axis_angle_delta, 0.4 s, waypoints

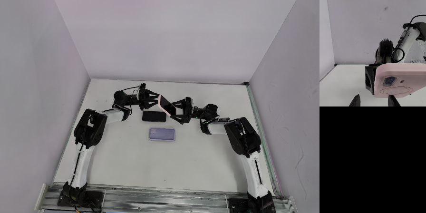R 413 -23 186, 0 99 16, -100 -1 3, 75. L 454 58 228, -1 -99 15, -100 2 3, 36. Camera -117 17 992, 56 3 -83, 5 -100 0

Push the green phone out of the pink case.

right position: 0.0 0.0 0.0; rotation: -0.07 -0.35 -0.93 0.5; gripper: 3.4
left position: 0.3 -0.9 1.9; rotation: -0.30 -0.52 0.80 2.1; gripper: 3.5
